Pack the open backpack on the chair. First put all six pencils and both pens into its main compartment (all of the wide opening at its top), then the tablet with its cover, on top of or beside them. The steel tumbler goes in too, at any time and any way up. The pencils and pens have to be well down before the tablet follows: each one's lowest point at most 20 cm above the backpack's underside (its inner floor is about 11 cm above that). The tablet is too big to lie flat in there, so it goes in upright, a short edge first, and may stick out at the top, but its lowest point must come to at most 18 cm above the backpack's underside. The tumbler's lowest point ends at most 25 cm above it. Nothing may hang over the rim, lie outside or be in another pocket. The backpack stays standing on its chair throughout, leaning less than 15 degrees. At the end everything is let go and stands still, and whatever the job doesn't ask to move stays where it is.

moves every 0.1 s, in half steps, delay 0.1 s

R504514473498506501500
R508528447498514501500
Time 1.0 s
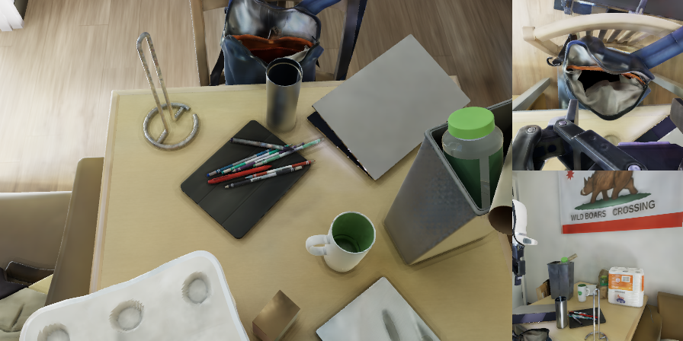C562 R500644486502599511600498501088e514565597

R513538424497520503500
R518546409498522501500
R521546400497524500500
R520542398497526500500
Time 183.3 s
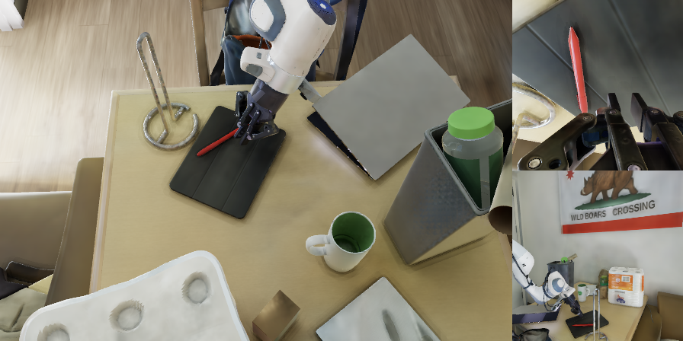C562 R487725391455584470556501417019e525604504

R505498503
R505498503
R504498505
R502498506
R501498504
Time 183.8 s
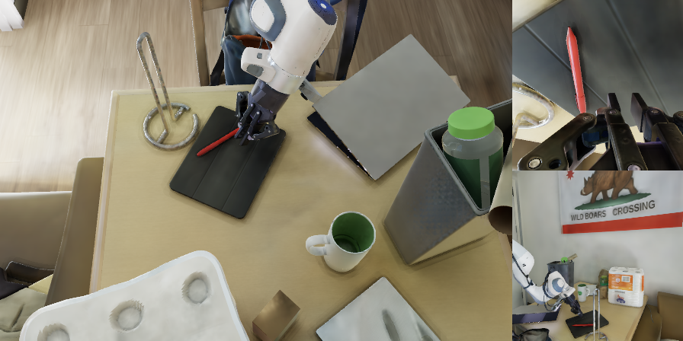C562 R488725391455584470556500417019e525604504

R501498504
R499496506
R499500527500500500505
R498502548500498500505
R499506568500498500506
R500506578499498498500
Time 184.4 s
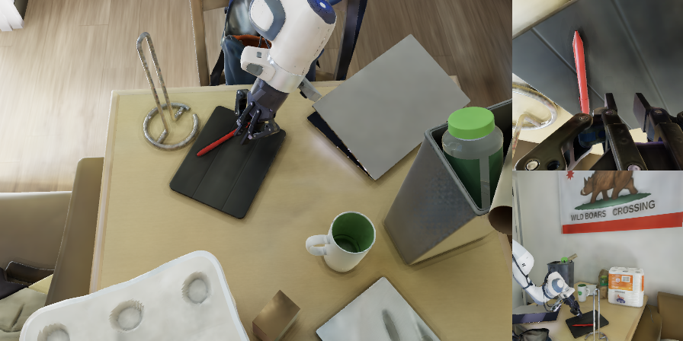C562 R487726393456585471557502418024e525603504

R501500564
R504502559
R505502553
R503500541
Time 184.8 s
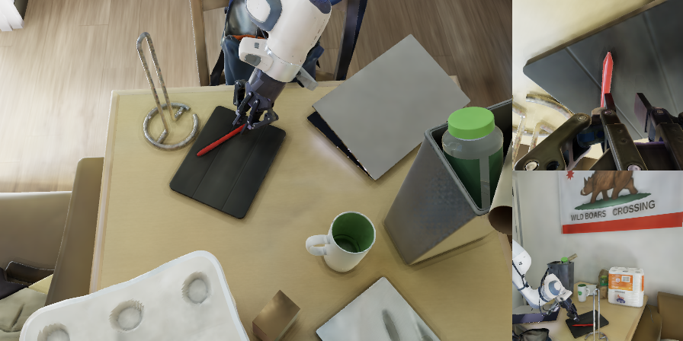C562 R487728401457585471559502419026e526600507

R503508532
R501512520494502499500
R500512513494502499500
R499514508494502499500
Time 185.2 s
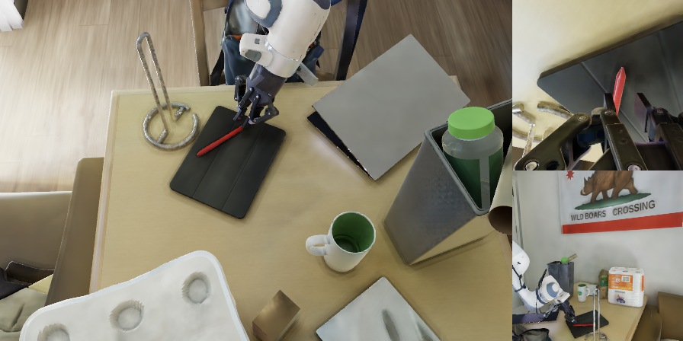C562 R487729405457586471559502419026e527599507

R498518504494502499500
R498518501493504501500
R497520500493504501500
R497520497494504502500
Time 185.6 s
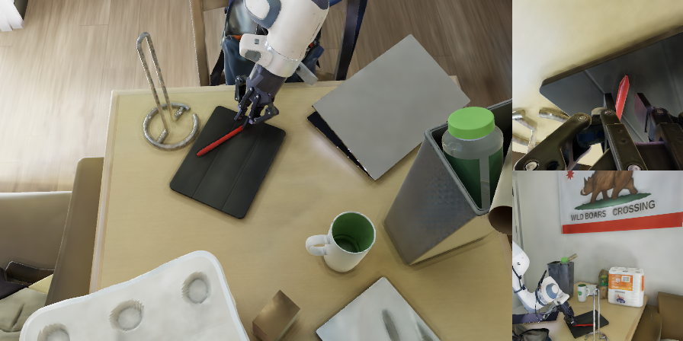C562 R488731406458586471559502419026e527599507

R497518497494502502500
R498514494494502502500
R496508493493502501500
R497506490493502501500
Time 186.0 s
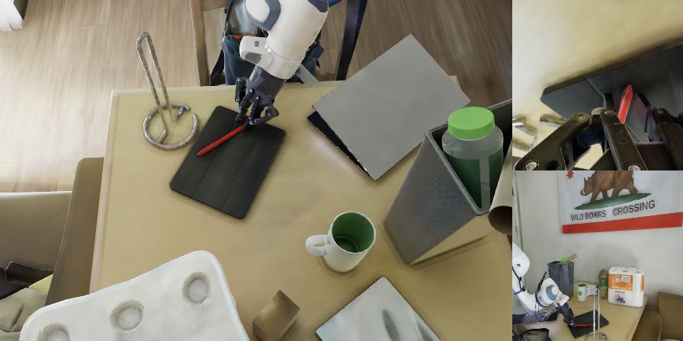C562 R488734407458586471559502420026e528600507

R497502490493504501500
R495502491494504502500
R496502493494504502500
R498504491494502502500
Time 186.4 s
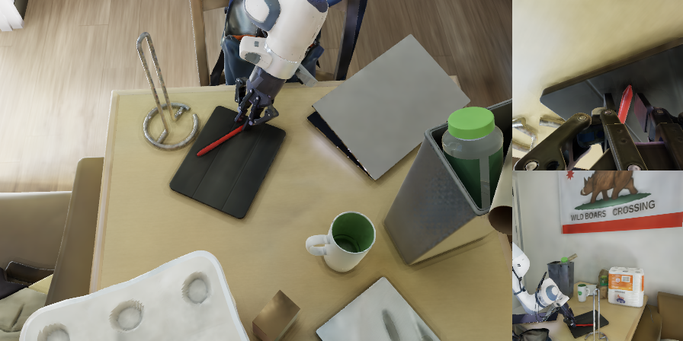C562 R488734407458586471559502419026e528601506

R499504493
R501504494
hold
hold
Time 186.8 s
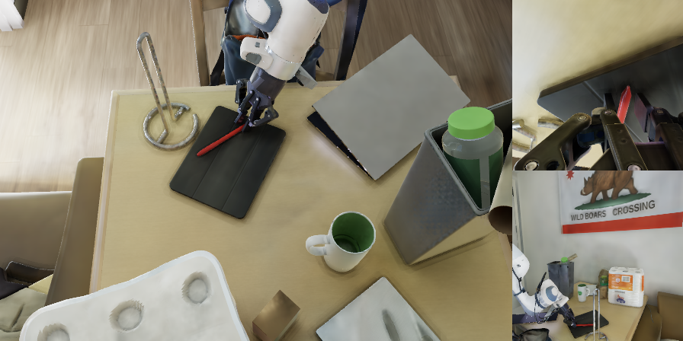C562 R487734406457585469558500419026e530602506

hold
hold
hold
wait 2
R500500503502500499474
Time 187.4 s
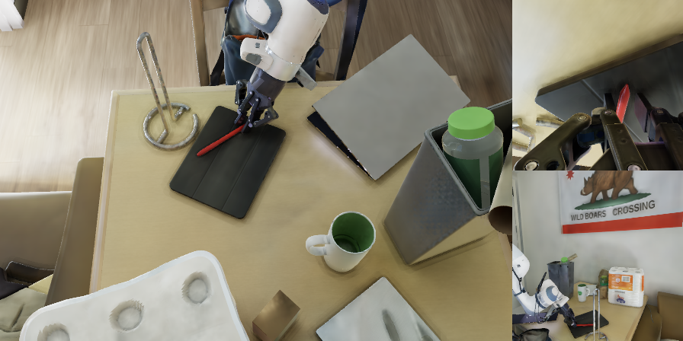C562 R487734406457585469558500419026e530602506

R500500503502500499474
R500500503502500499477
R500500503502500499487
R500500503502500499491
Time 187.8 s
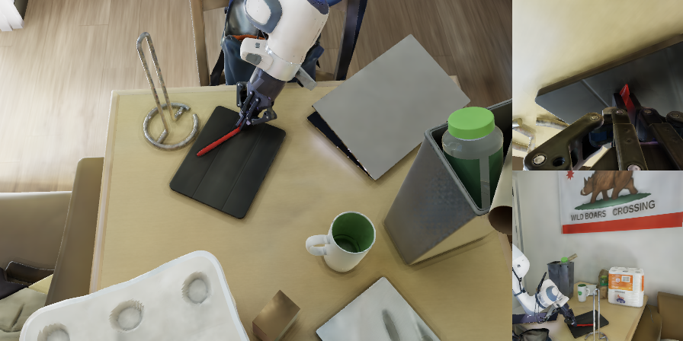C562 R487734406457585469558500419009e530602506

R500500503502500499491
R500500503502500499491
hold
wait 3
R501482502
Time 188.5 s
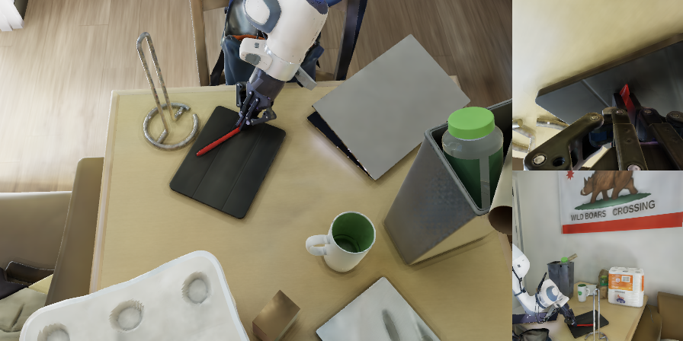C562 R487734406457585469558500418009e530602506

R501466502
R502438509
R504414517503504500491
R519406557511512494491
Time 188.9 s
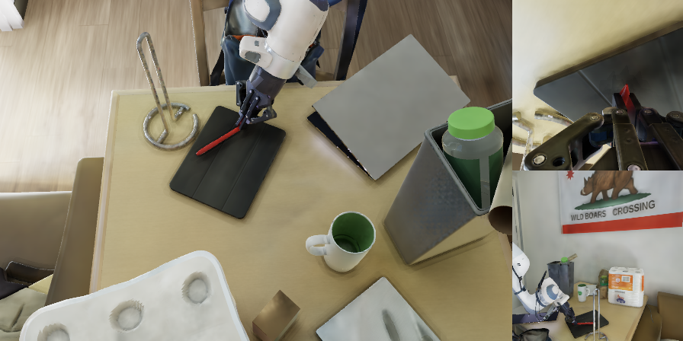C562 R487732405457585469558499419009e529601507

R534406594517520489491
R545418614520524483491
R547430619522524482491
R543442618522524482491
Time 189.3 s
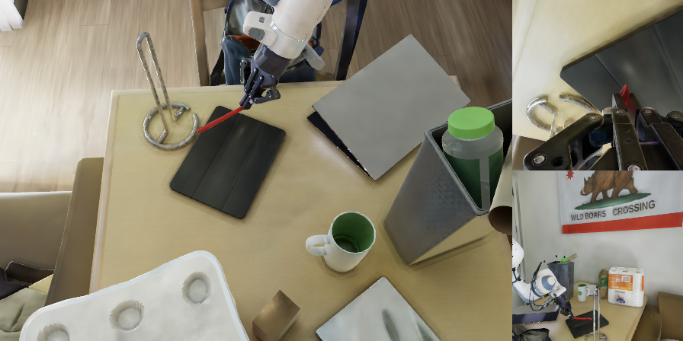C562 R490718413457587477551503414009e526588516

R540448615519524482491
R538452612519524482491
R538454609519524482491
R537452607519524482491
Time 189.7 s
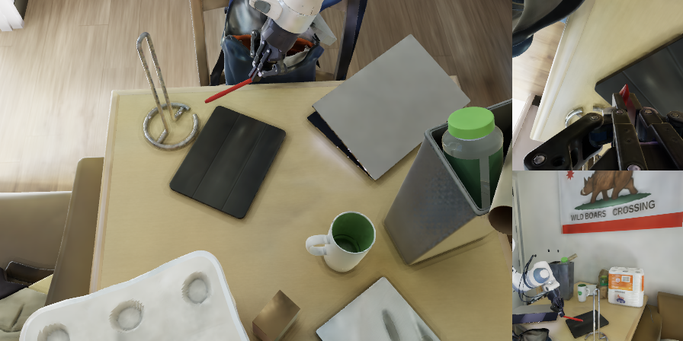C562 R495710425461591488543507410009e524579525

R538452606517524483491
R536456600517524483491
R531468581513518487491
R527474571511516488491
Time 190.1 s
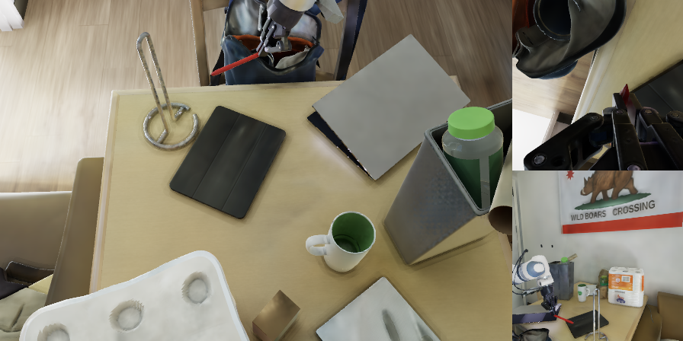C562 R500702439466594501532512406009e521572534

R527480564511516488491
R526484559510516490491
R525488552508514488491
R523490546507514489491
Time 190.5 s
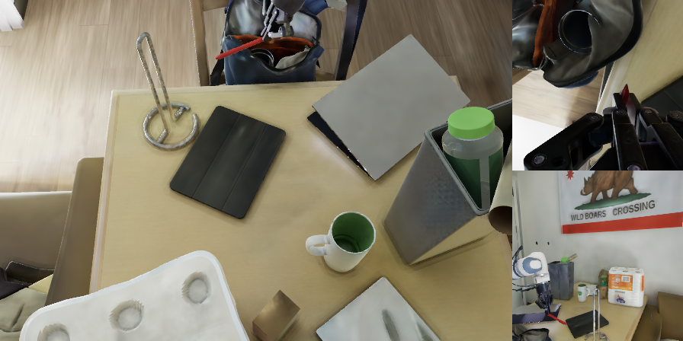C562 R503698445470595507528515405009e519570540

R520492540506512492491
R519494536506512492491
R519496536505512493491
R520496533505512493491
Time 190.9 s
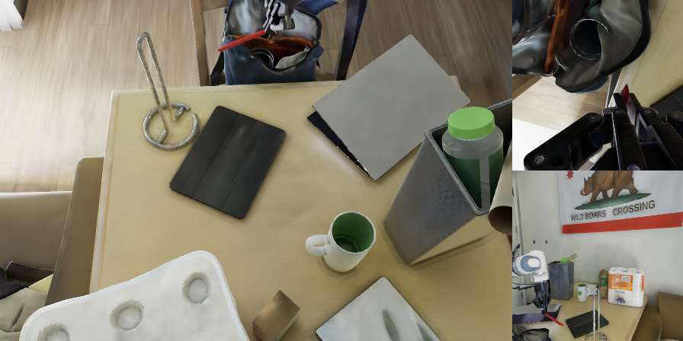C562 R504696449472595510526517405009e518568542

R520496533505512493491
R517498527505510493491
R516500523503510495491
R515504518503508495491
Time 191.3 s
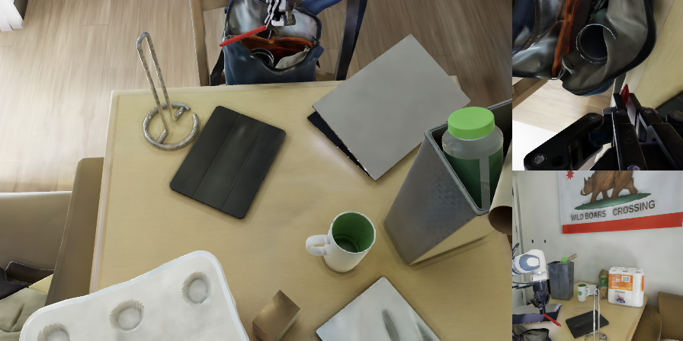C562 R505695451473596511524518405009e518568544

R514506517502508496491
R514506517502508496491
R514506517502508496491
R511504514502508496491
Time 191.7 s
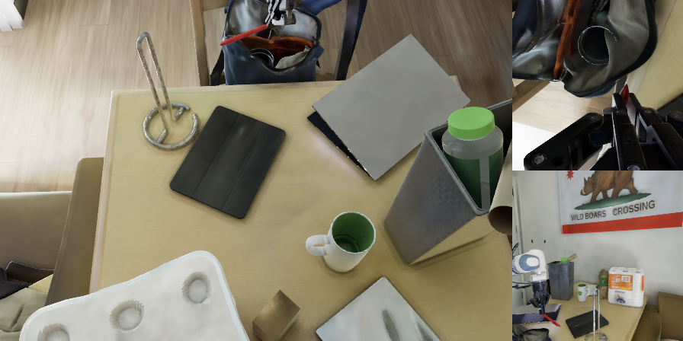C562 R505696452474596512524519405009e518567544

R508500509500506497491
R504498505
hold
hold
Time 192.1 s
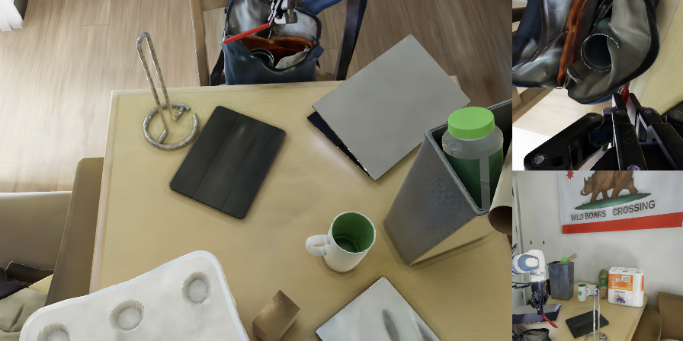C562 R507696454476596513522519404009e518567545

hold
hold
hold
hold
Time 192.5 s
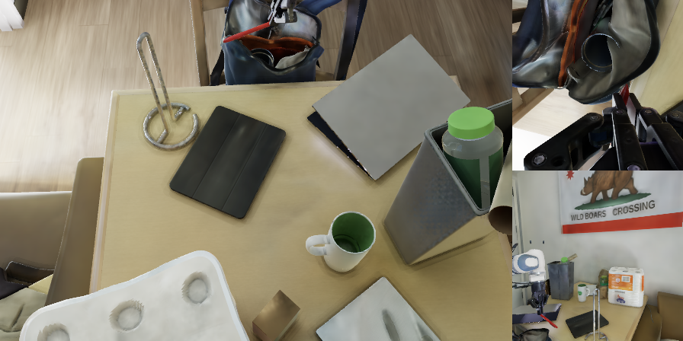C562 R507696454476596513521518404009e518567545

R512496527506508495491
R522492555511516491491
R527488564512518490491
R531496575515522487491
R535506583516524484491
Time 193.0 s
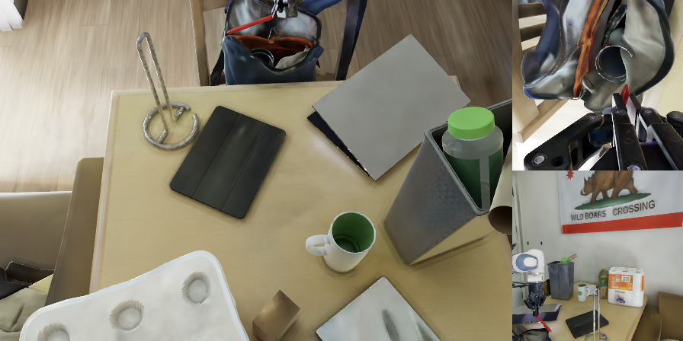C562 R509695461481596520515523404009e517566547

R530512571514522486491
R528532565512522483491
R526550559509522480491
R517548543507518484491
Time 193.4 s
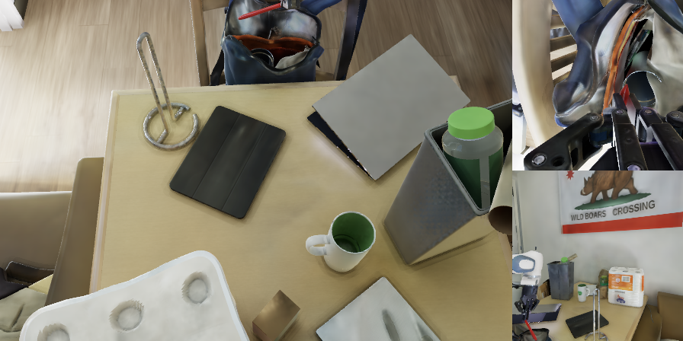C562 R515698472492595530506530405009e516565549

R508564525500512482491
R504580507492508478491
R500592500489506478491
R495604497488504476491
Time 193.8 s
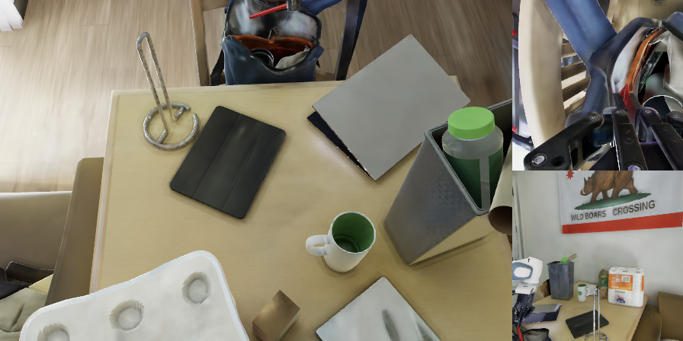C562 R519705478504595532500532405009e516566548

R494608492487504475491
R494612487485502476491
R494614487485502476491
R494616487485502476491
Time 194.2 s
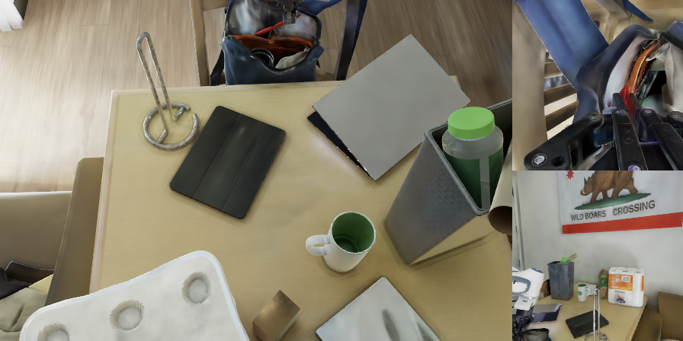C562 R521719479519595526499527404009e517569540

R495618488485500476491
R493618488486500480491
R491616486486500483491
R492610481489498486491
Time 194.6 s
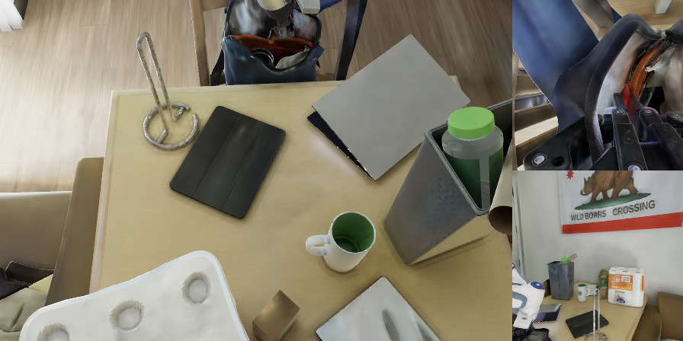C562 R522734480532593520499521402009e518575530

R492588478491498489491
R491578476493496495491
R492568478495496497491
R493564482494496499491
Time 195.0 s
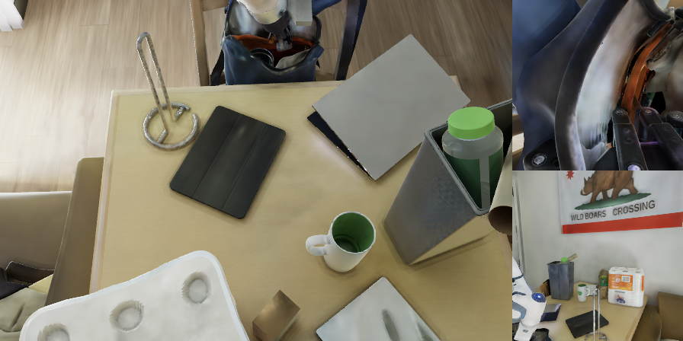C562 R522744479537591517499519402009e516582520

R494560487494496499491
R494556489
R493550488
R491546489
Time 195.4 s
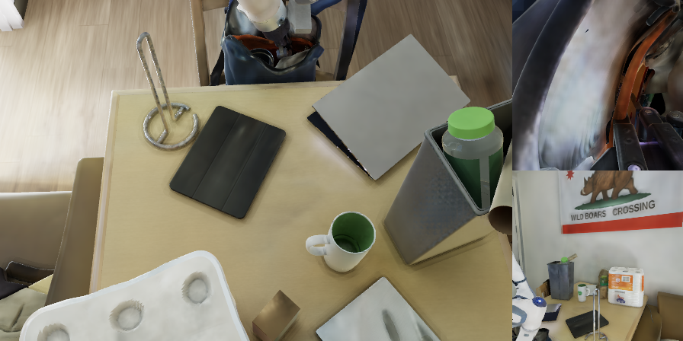C562 R522750478537591516499518402009e516586516

R491542486
R490540485
R490536485
R491532486
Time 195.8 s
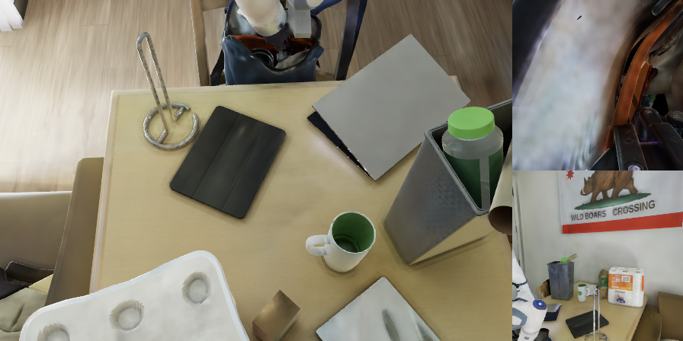C562 R522753478537591517500518402009e516589514

R491526486
R490522488
R490520488
R491520489
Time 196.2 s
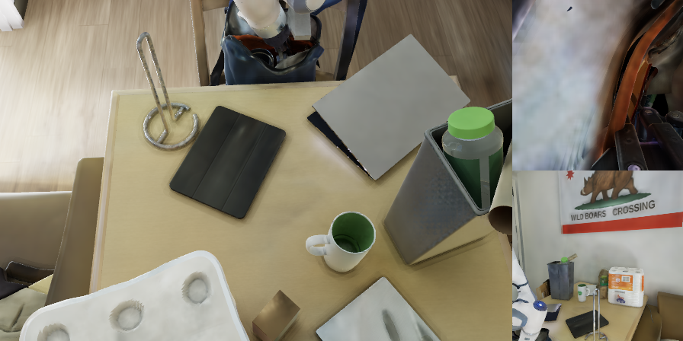C562 R522754478537591517500518402009e516590513

R492518491
R495514494
R497508497
hold
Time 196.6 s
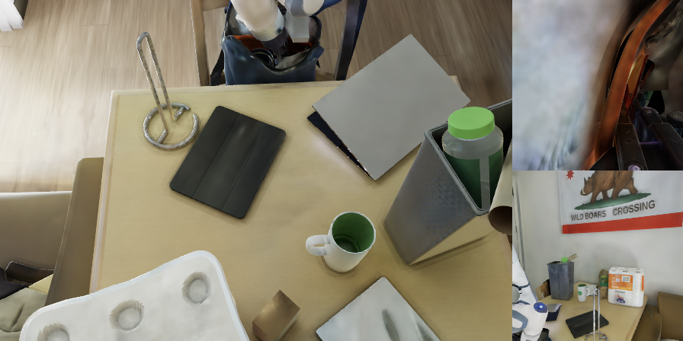C562 R521757477537592515501516401009e514592511

hold
R503496500
R501496502
R501496502
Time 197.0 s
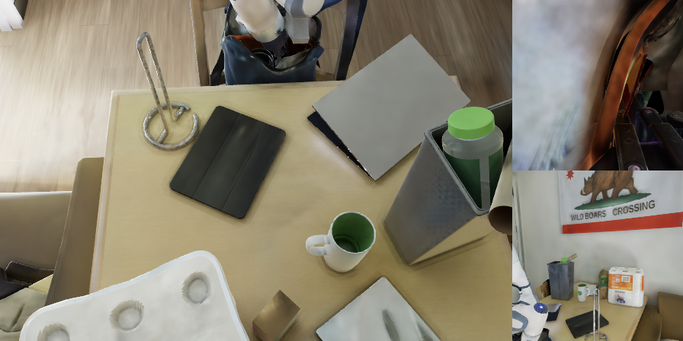C562 R521757476537592515501516401009e514592511

R500496503
R500496503
R500496503
R500496503
R500496503
R500496503500500500514
R500496503500500500510
R500496503500500500510
R500496503
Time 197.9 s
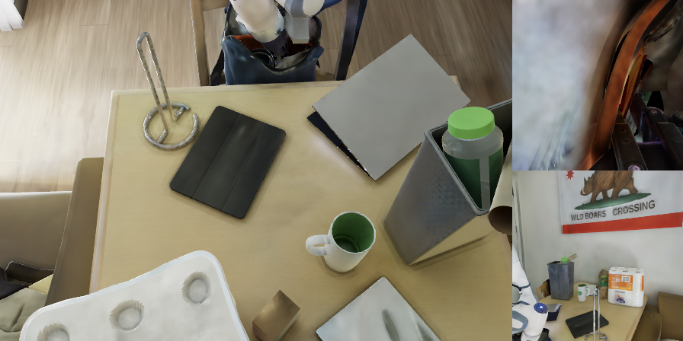C562 R521757476537592515501516401018e514592511

R500496503
hold
hold
hold
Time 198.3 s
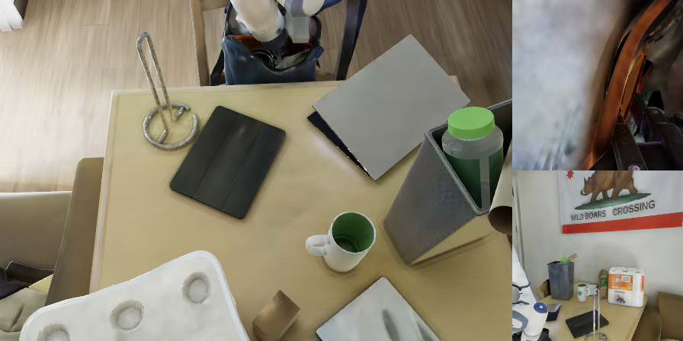C562 R521757476537592515501516401019e514592511

hold
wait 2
R496456498
R493410495
R492368494
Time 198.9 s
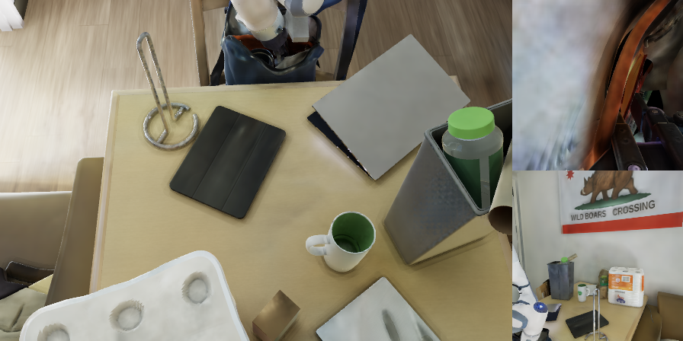C562 R520755476537592514501515401019e514590513

R495338497
R494336492503508497507
R493344488503512497507
R485364473503520495517
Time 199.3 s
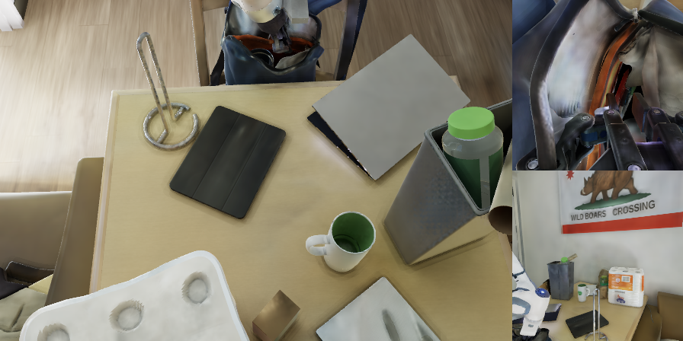C562 R519735472538592512500513401024e514578525

R480384457503526495513
R476410442503532495528
R474432434503534495519
R475450432503532495518
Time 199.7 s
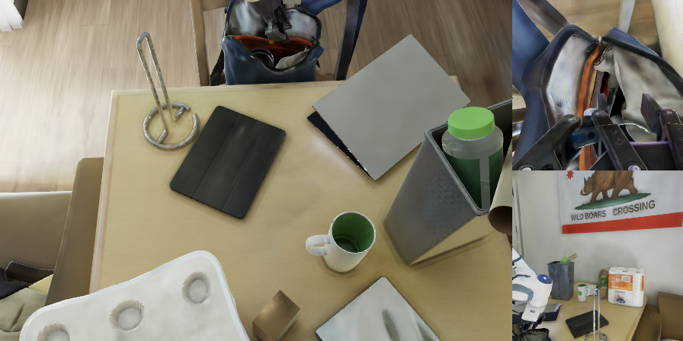C562 R517718465542591504488510401043e512571537

R473462424502534493526
R474466415501538492518
R474470412501536489516
R472476406501536489519
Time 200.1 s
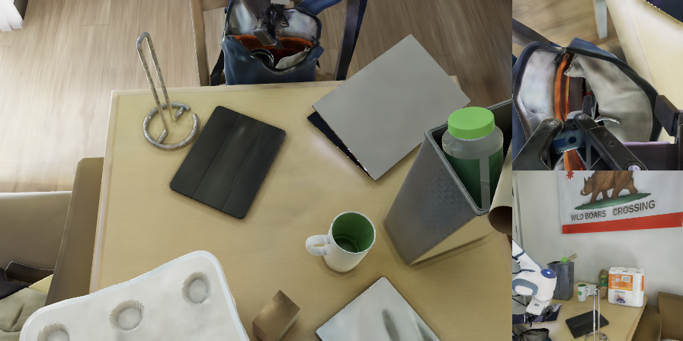C562 R513711454544590495473508404068e511570538

R471484402501538489511
R471492402502536490510
R470500398502536490506
R469506393502536490500
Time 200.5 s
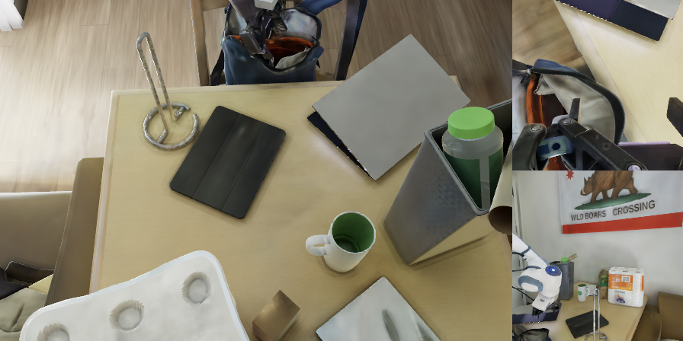C562 R510706442546587484457507410084e510571536

R466508390501536489500
R464514387501536492500
R464520384501536492500
R464522382501536492500
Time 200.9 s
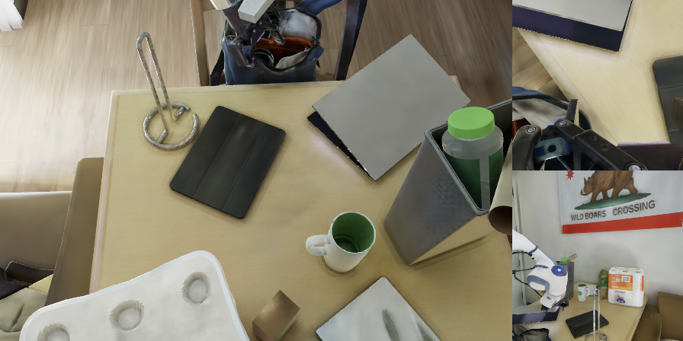C562 R506704429547584474443507418088e509574531

R472524406502528493500
R473526405501528494500
R472524401499530493500
R469522391498534491500
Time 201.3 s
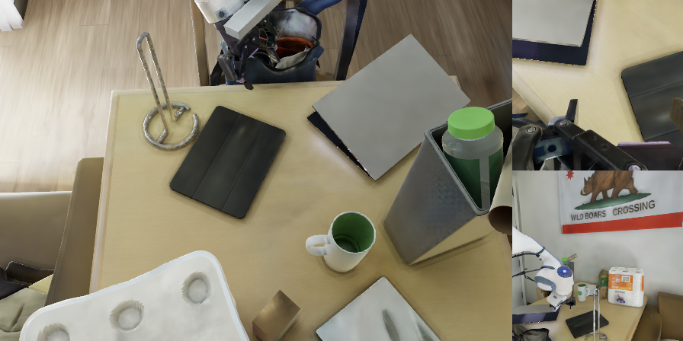C562 R503704417546582467433507426088e509579524

R474522410499528493500
R472524406499528493500
R472526401499530493500
R469524388498534491500
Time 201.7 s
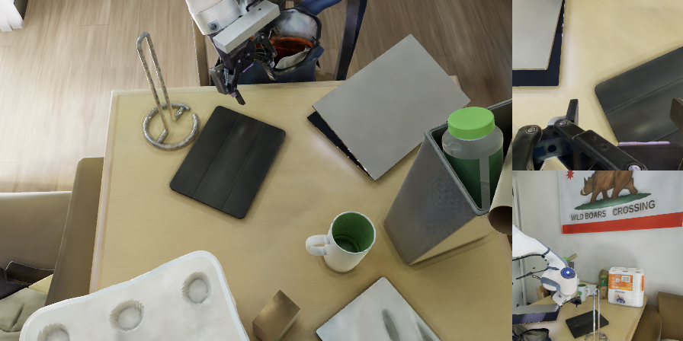C562 R500704407544581460425508434088e509583520

R476524408501528492500
R473526405501528492500
R471526399500530490500
R468524389497534490500
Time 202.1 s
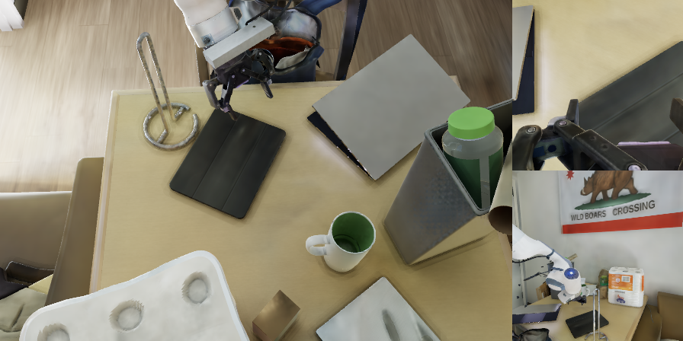C562 R496705395540578452417509445088e508588514

R476526408498528491500
R473528405498528491500
R471528399498530491500
R468524386497534490500
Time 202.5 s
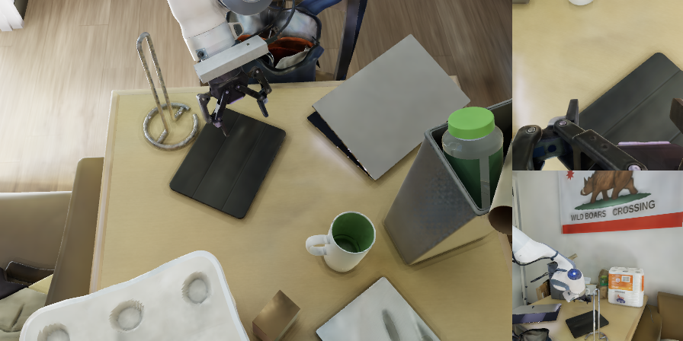C562 R493705384535576446411510456088e508594509

R475524407498528491500
R475528404497528490500
R473528398495530491500
R469526388494534489500
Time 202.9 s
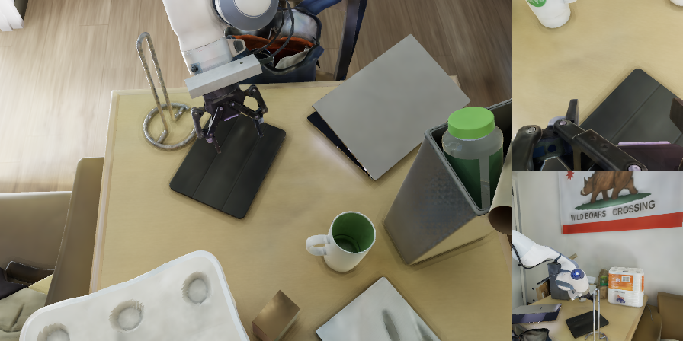C562 R489705372530575440406512467088e508602504

R475526407495528491500
R476538405495528491500
R474546402495530491500
R474546410495528491500
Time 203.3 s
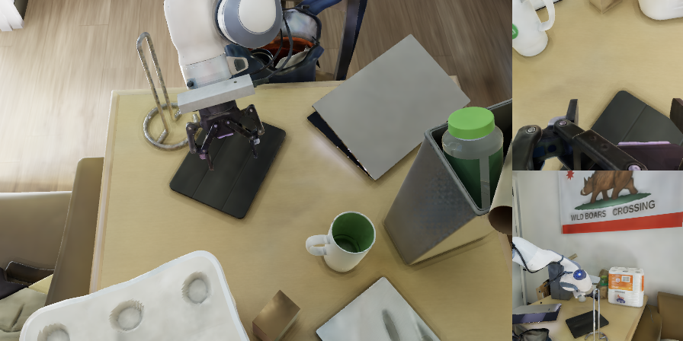C562 R486706361524572435403514479088e508611500

R479570424498522494500
R481586440499516496500
R485590453499512498500
R489586465499510498500
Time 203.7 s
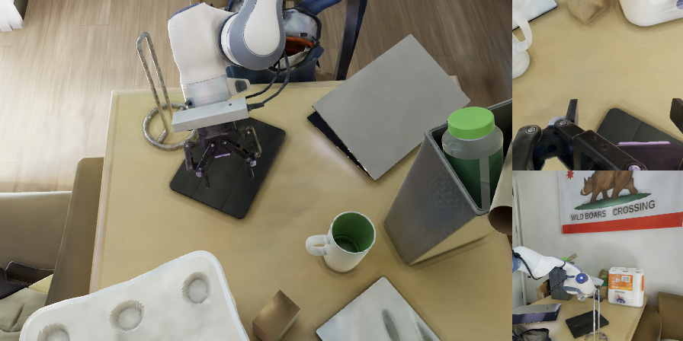C562 R484710354521570432402517488088e508621496

R490576472499506498500
R489564478499506498500
R489552481497504497500
R489544483499504496500
